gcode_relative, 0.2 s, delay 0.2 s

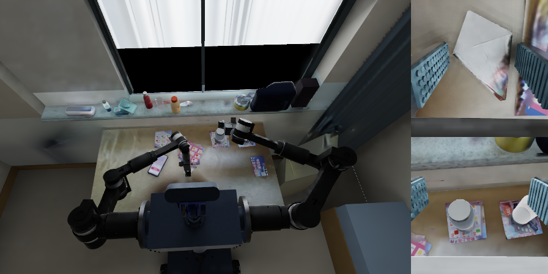R 572 -220 320, 72 -6 -69, -9 -100 0, 83. L 404 49 14, 1 0 -100, 100 1 1, 61. Camera -133 -28 1413, 49 -3 -87, -5 -100 1

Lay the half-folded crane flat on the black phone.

T1 G91 G1 X0.0 Y0.0 Z0.0 A0.0 B0.0 C0.0 S84.1
T2 G91 G1 X0.0 Y0.0 Z0.0 A0.0 B0.0 C0.0 S62.8
